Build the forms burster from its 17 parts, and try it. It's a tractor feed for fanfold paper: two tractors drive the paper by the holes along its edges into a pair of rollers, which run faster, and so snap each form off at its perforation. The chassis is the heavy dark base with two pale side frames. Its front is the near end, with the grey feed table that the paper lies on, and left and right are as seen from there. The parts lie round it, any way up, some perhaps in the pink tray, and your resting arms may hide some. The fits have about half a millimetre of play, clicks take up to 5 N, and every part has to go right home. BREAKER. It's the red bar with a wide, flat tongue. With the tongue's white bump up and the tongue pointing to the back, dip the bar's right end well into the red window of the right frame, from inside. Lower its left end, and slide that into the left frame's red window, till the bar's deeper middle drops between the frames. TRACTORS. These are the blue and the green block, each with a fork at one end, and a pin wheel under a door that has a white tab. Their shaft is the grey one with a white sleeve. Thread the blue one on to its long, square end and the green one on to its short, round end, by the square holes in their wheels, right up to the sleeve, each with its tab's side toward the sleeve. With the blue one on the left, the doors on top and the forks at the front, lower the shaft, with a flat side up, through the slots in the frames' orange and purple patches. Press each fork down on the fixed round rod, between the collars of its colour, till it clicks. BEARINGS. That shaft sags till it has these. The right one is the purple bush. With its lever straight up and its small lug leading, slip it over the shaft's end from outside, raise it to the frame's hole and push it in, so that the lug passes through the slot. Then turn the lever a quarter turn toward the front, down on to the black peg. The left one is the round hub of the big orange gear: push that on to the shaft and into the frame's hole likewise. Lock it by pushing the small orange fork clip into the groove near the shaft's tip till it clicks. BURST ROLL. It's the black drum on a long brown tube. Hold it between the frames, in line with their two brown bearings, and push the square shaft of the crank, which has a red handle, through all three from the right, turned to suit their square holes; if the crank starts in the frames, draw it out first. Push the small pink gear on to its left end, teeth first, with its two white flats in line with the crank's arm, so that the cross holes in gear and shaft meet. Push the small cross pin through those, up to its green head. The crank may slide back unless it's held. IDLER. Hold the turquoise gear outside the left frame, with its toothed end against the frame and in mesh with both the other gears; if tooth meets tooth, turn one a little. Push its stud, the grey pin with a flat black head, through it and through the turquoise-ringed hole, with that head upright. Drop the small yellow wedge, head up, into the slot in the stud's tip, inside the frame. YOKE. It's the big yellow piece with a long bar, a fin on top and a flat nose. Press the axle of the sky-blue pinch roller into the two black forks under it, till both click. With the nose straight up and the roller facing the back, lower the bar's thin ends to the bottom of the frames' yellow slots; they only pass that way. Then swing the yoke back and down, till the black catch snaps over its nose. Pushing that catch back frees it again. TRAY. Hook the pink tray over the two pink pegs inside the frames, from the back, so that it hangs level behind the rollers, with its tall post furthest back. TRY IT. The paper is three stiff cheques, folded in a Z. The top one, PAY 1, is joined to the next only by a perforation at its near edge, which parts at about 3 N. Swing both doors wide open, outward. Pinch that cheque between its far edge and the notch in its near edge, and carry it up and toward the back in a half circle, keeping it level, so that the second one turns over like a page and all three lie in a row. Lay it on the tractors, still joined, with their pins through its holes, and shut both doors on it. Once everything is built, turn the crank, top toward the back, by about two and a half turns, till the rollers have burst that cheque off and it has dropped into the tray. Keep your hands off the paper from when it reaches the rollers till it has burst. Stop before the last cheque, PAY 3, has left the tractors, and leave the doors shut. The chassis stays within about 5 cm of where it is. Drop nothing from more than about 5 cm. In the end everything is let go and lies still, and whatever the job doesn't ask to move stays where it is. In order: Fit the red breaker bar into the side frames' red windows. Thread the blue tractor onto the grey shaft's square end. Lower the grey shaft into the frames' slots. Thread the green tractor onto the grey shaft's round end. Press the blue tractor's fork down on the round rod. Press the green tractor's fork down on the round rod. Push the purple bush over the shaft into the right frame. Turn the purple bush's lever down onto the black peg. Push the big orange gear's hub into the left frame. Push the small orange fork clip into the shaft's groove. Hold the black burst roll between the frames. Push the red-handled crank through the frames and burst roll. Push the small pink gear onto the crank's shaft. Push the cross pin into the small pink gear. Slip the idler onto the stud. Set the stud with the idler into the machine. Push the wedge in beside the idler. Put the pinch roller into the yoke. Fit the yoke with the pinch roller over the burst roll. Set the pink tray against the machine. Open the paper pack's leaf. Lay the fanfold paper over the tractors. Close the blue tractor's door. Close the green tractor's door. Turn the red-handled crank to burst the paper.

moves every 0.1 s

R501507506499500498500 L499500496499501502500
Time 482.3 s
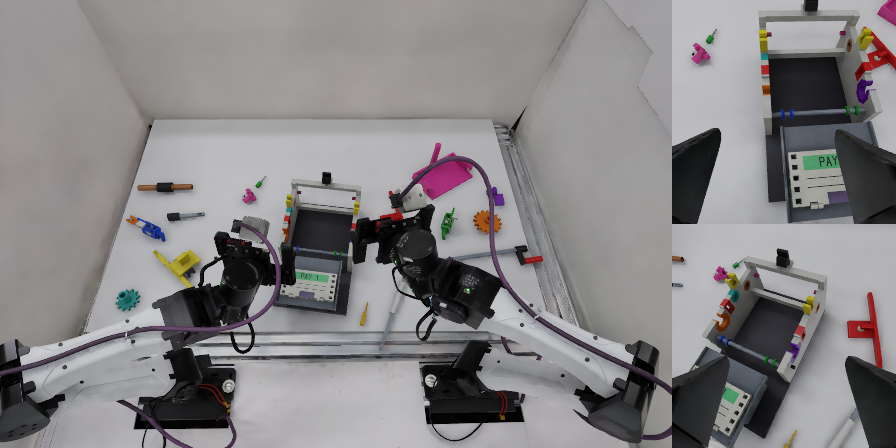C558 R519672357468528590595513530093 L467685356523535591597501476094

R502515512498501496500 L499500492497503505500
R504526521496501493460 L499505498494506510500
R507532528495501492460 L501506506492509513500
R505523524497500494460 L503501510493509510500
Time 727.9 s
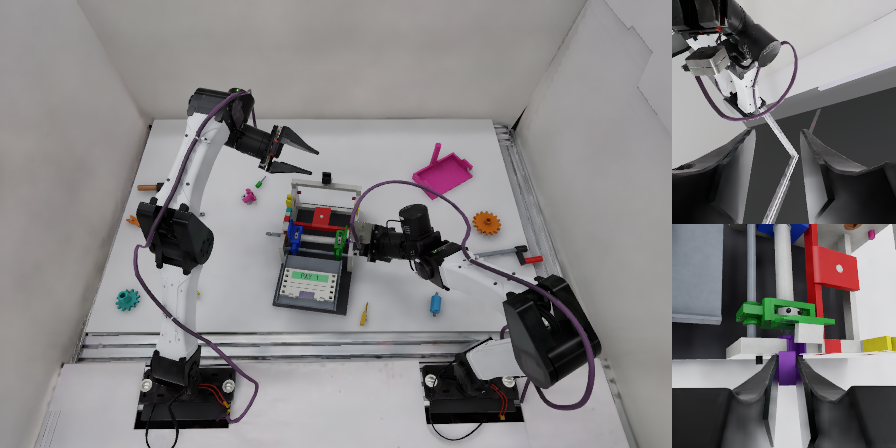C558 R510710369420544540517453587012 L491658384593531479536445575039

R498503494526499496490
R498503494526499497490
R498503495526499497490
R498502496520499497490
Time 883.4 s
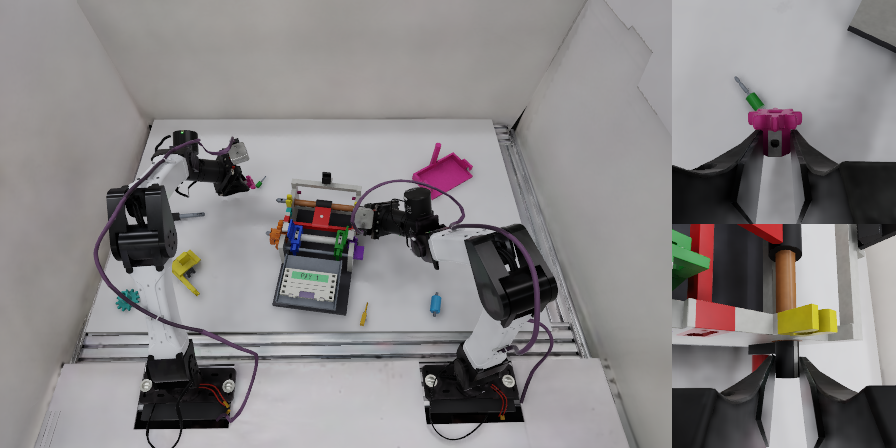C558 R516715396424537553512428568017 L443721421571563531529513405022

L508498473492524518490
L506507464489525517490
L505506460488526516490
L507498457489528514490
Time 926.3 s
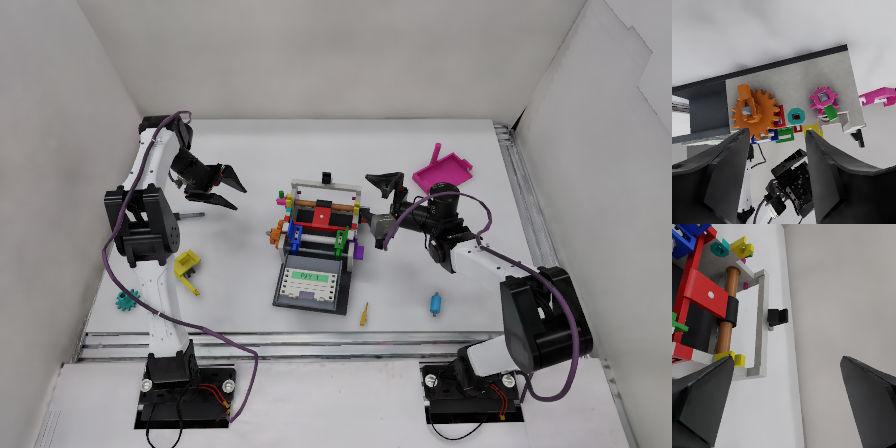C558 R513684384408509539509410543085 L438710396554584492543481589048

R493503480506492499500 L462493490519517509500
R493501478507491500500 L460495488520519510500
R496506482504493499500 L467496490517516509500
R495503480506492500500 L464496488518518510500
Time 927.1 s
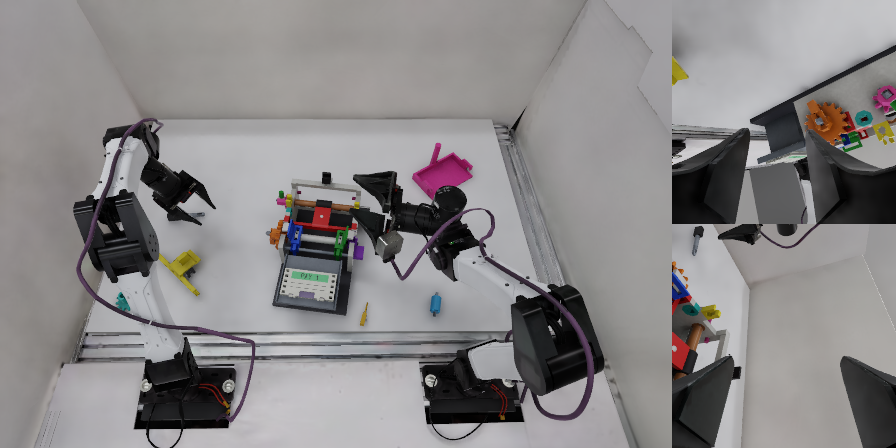C558 R506667371402495518508402518085 L420712386543590495567472568048

R497509484504495499500 L466498487515518511500
R497508481505494499500 L463499485515519512500
R498508481506494499500 L461500483515520513500
R499512485503495499500 L466499485514518512500
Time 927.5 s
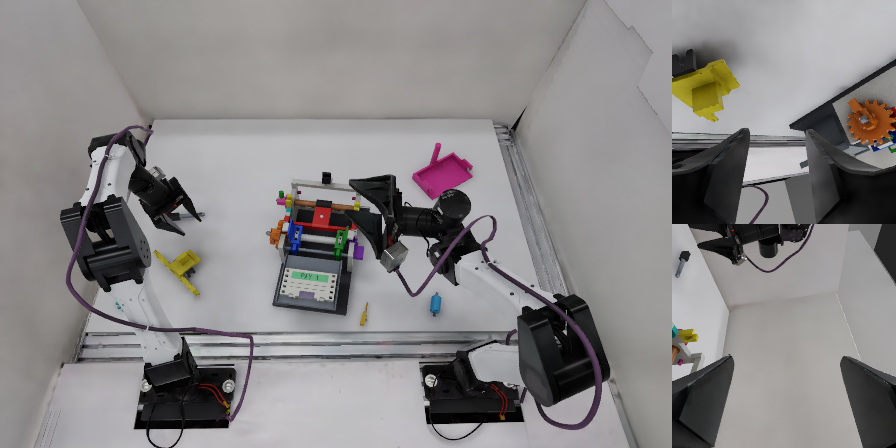C558 R504660363401490505510401504085 L411713379537593495579472555048

R500518493 L462499484514519513500
R502525502494502497500 L460500482513521513500
R503531508491504496500 L466501484511519512500
R503532510490505496500 L463501482511520513500
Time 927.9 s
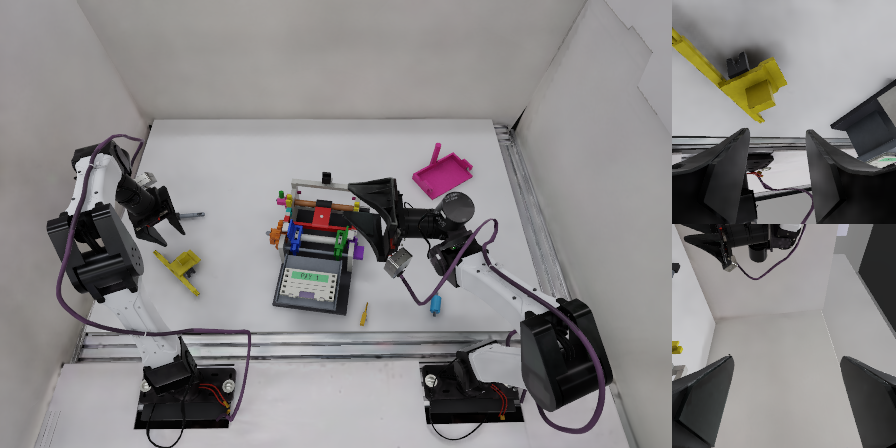C558 R503657359401489500511401498085 L402714372530595495588475540048

R503533510489505496500 L462501480511522514500
R503533511489506496500 L467500483510519513500
R503529511490506496500 L464500480510520513500
R502521511492505497500 L462502479509522514500
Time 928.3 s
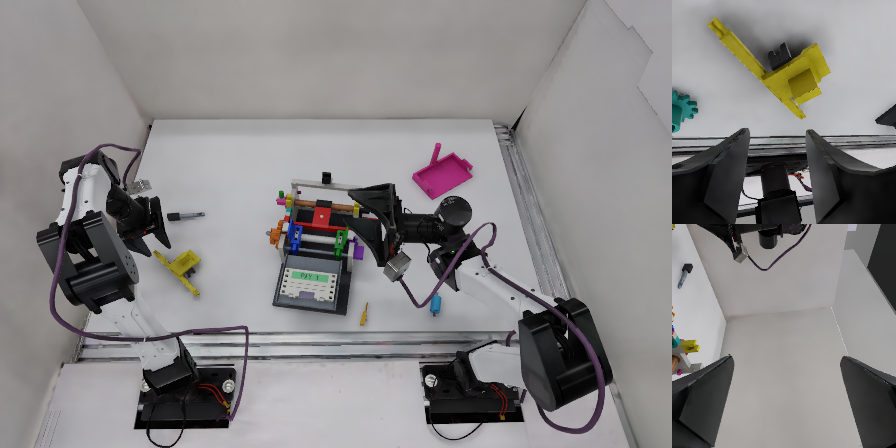C558 R504662359400491502509400503085 L394716365522597495595479524048

R501514510494504498500 L468502481508519512500
R500509506496502499500 L466502479507521513500
R500504503 L465502477507523514500
L469502481506520513500
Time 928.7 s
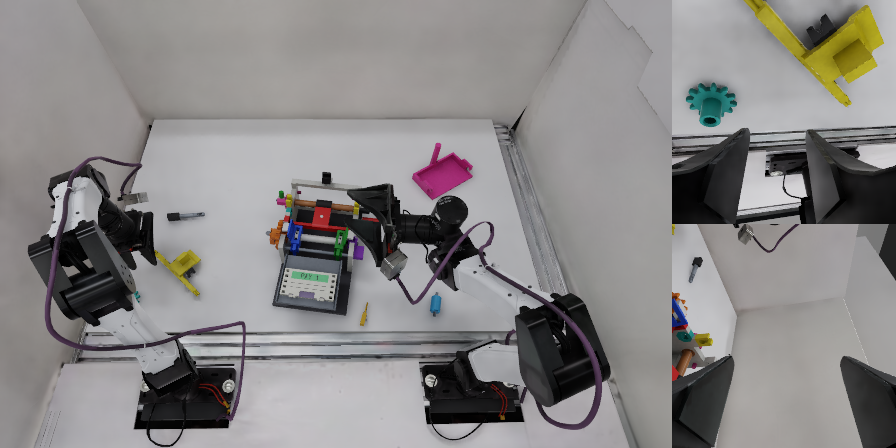C558 R504666362400493505508401507085 L387717356515599493599485507048

L469502480505520513500
R500498499 L470502483505519513500
R500498499 L472504482504518512500
R500498499 L476501487504514510500
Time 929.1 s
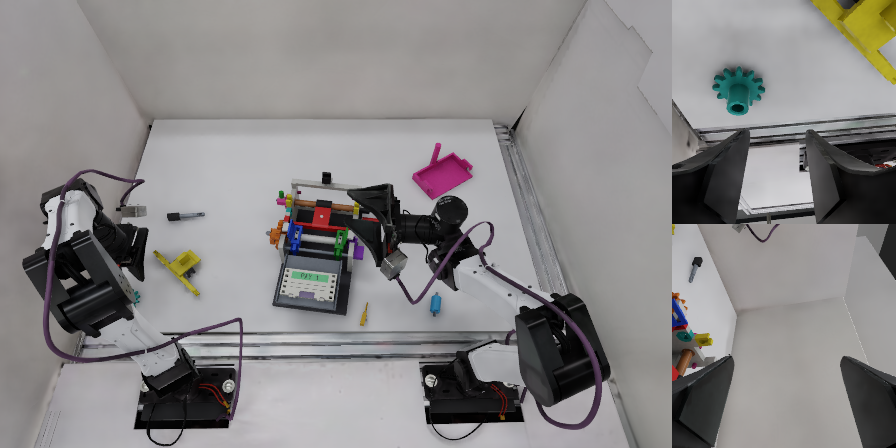C558 R504666362400493505508401507085 L382719349509599492599490493048

R500498499 L478503492504513510500
R500498499 L482505495504511509500
R500498499 L484507494503509508500
L484505496504508508500
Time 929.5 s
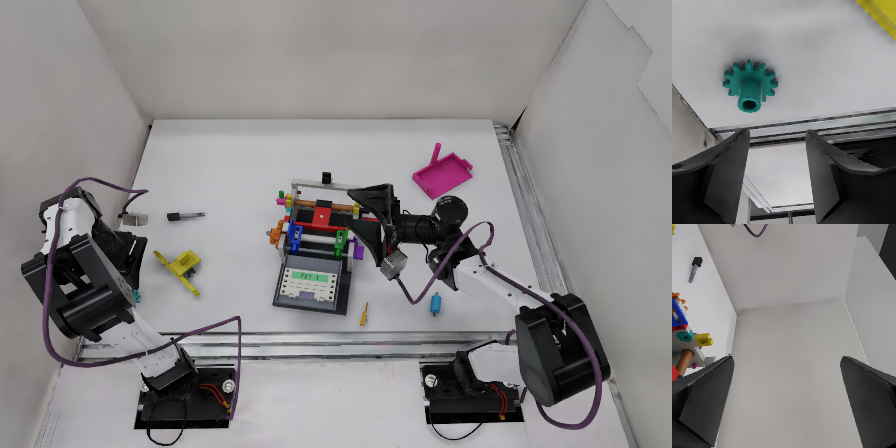C558 R504666362400493505508401507085 L379722345505599490598493482048

R500498499 L484503497504507508500
L485502498504506508500
L486502498504506508500
L486503497504505507500
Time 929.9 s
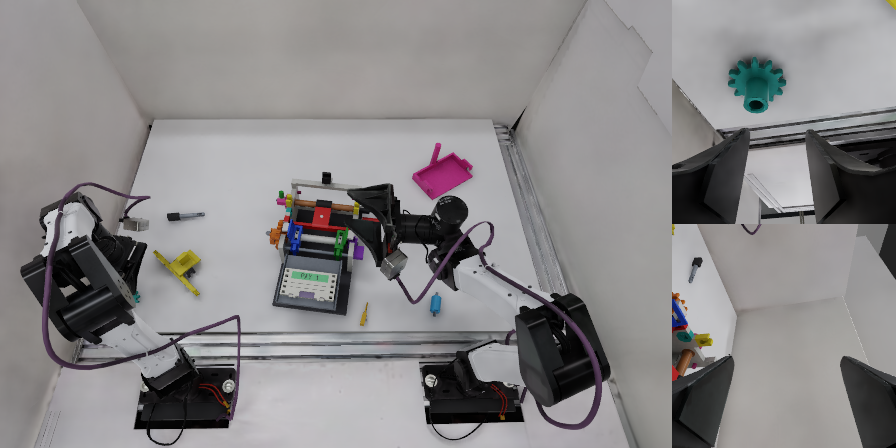C558 R504665362400492505508401507085 L377723343503599490597495478048

L487502499504504507500
L488499501504503506500
L489498503505502506500
L491497503504502506500
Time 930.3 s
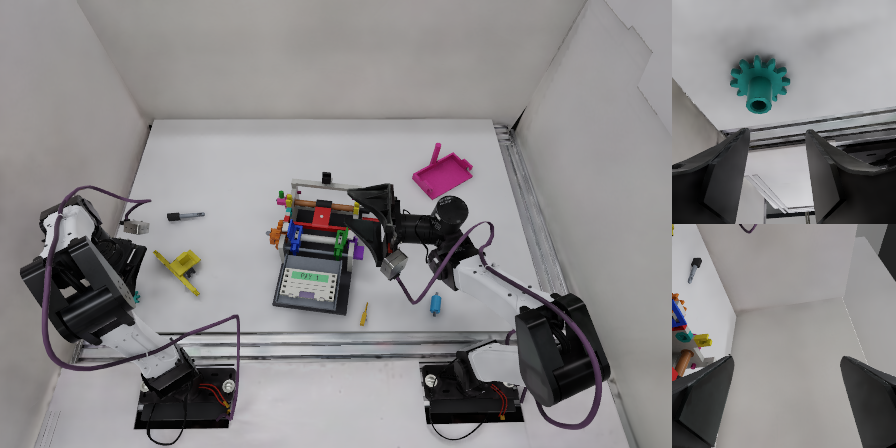C558 R504665361400492505508401507085 L376724342502599490597496476048

L491497503504501506500
L492497503504501505500
L493497503504501505500
L495498502503500503500
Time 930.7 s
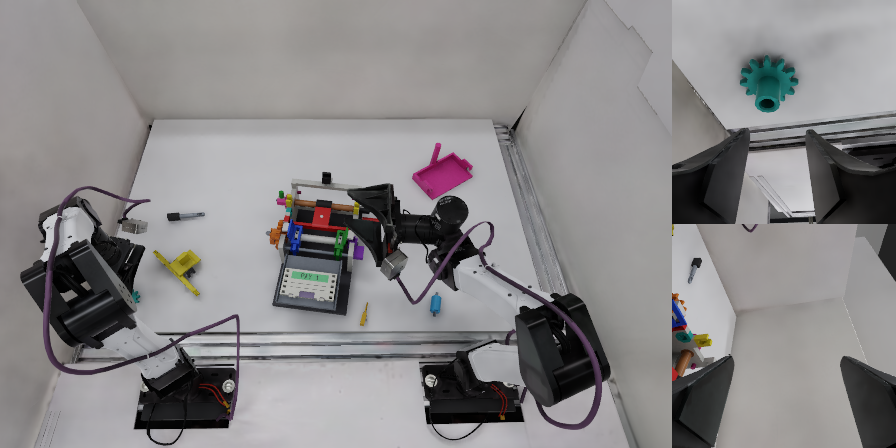C558 R504665361400492505508401507085 L375723343498600493597500475048

L497500501
hold
hold
hold
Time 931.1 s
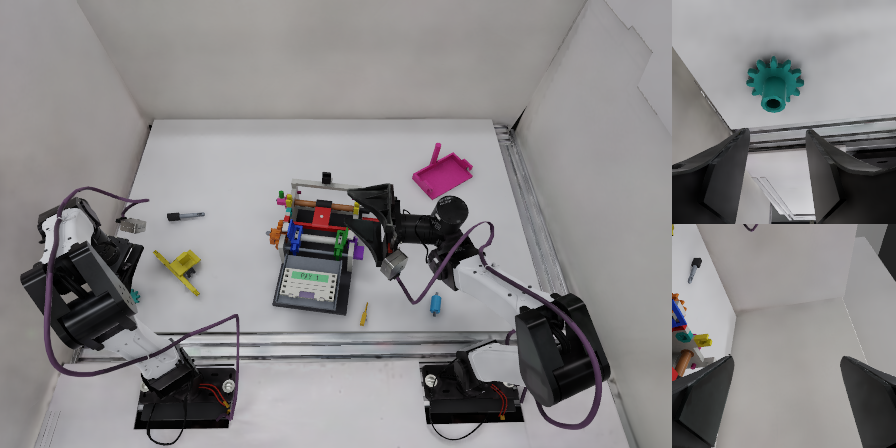C558 R504665361400492505508401507085 L374723343497600495597502475048

L501501499
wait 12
L500507499499500499500
L499512500498500498500
L498518500498500497500
L497521502498500497500
L497521503
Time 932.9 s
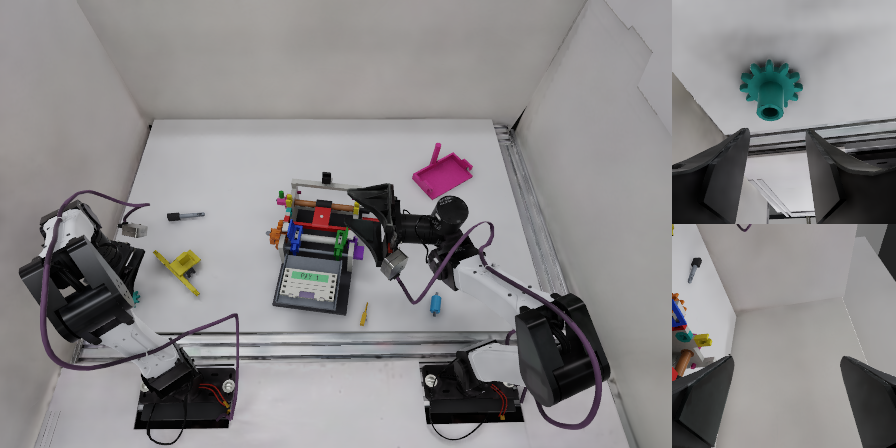C558 R504665361400492505508401507085 L374728342500600490597498476048

L496518506
L497513506
L497512507
L497512506
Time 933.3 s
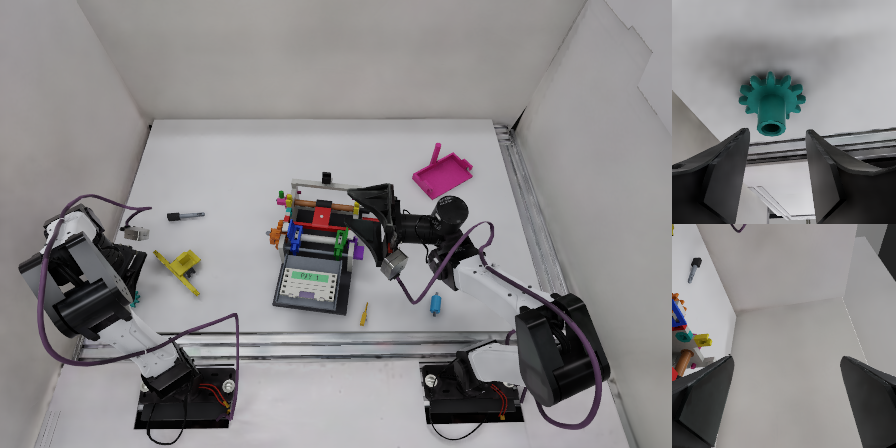C558 R504665361400492505508401507085 L373731342500600490597498476048

L498512505
L498513505
L498512505
L498512506
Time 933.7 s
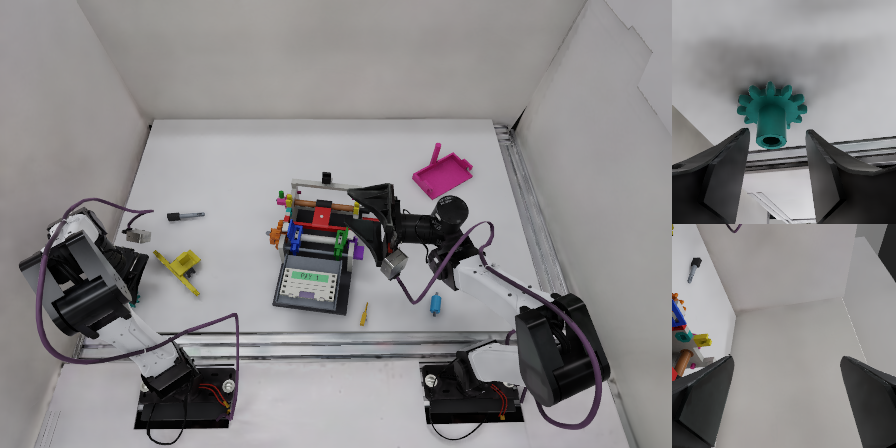C558 R504665361400492505508401507085 L373734342500600490597498476048

L498510506
L499507506
L499505505
L499504505
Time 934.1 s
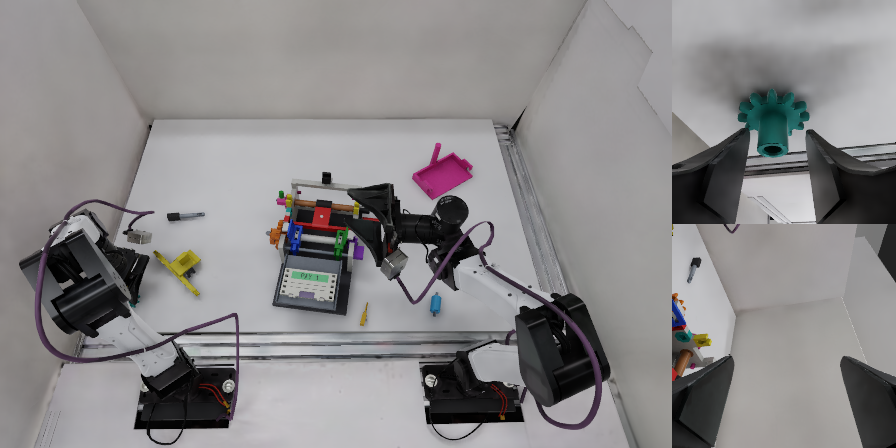C558 R504665361400492505508401507085 L373735342500600490597498476048

L500503504
L500503504
L500503504
L500502503
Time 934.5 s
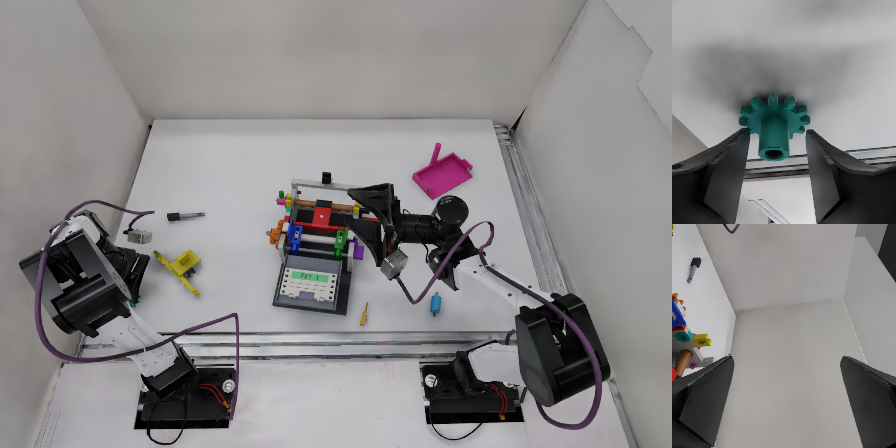C558 R504665361400492505508401507085 L373736343500600492597498476048

L500501502
hold
hold
hold
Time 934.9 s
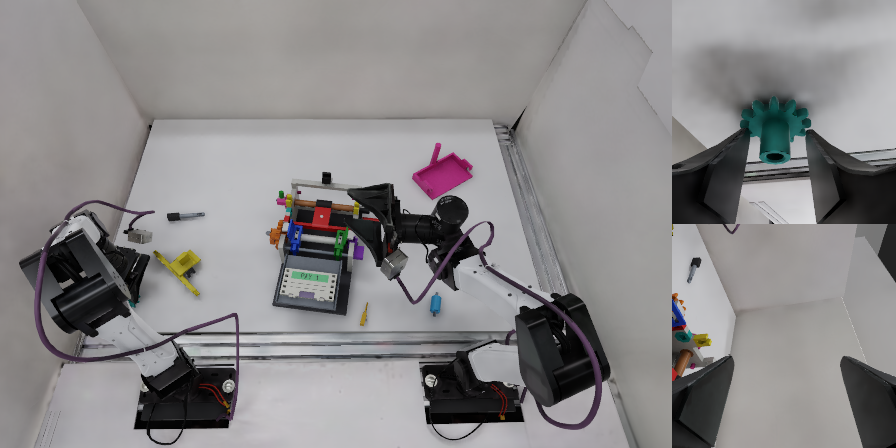C558 R504665361400492505508401507085 L373736343500600492597498475048

L500500500499500500460
L500500500499500500460
L500500499499500500465
L499499499499500500479
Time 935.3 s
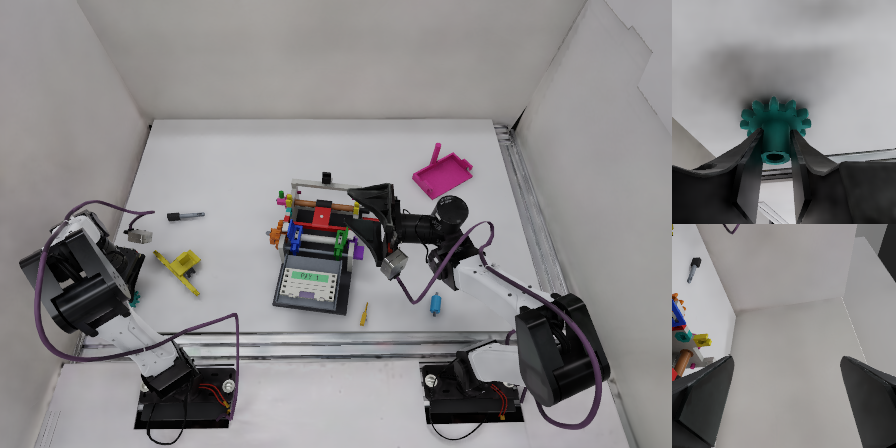C558 R504665361400492505508401507085 L373736343500600492597498475022

L499499499499500500479
L500499499499500500479
L500499500
L500499500
L499499499
hold
L499490500
L499481501
L503472510504501500490
L507463522508502500490
